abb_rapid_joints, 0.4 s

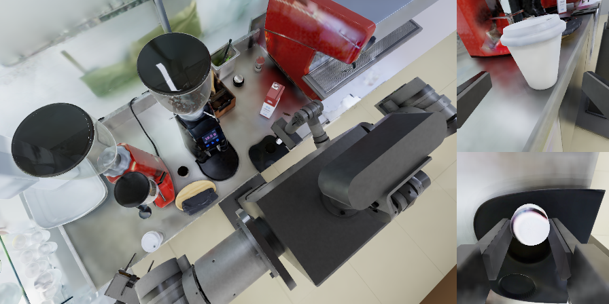R joints 89 -98 -94 -118 -9 116 87, 212 -243 61, 1 0 -100, -100 -5 -1, 29. L joints 103 33 97 31 27 103 147, 126 632 65, 53 -82 -21, -84 -49 -21, 79. Camera 113 182 1038, 20 -16 -97, -58 -82 1
T_ROB_R: MoveAbsJ [88.9,-97.6,-93.6,-117.6,-8.5,116.3,86.8], vmax, fine, tool0;
T_ROB_R: g_MoveTo 28.6;
T_ROB_L: MoveAbsJ [103.3,32.6,97.1,30.8,26.7,103.5,147.4], vmax, fine, tool0;
T_ROB_L: g_MoveTo 79.3;

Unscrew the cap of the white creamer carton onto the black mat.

T_ROB_R: MoveAbsJ [87.7,-96.9,-93.6,-116.2,-7.6,113.7,87.4], vmax, fine, tool0;
T_ROB_R: g_MoveTo 27.0;
T_ROB_L: MoveAbsJ [105.3,33.0,96.8,36.4,25.8,99.0,146.3], vmax, fine, tool0;
T_ROB_L: g_MoveTo 79.7;
